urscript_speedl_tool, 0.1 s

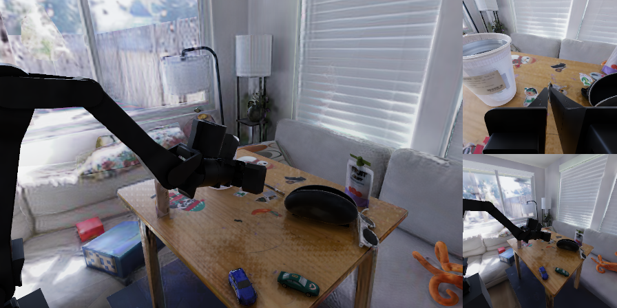R 14 303 639, 49 36 79, 85 0 -53, 1. Camera 404, -1 37 93, 100 3 0

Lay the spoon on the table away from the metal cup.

speedl(in_tool([-0.122, 0.006, -0.025, 0.00, 0.00, 0.00]), a=5)
rq_move(255)
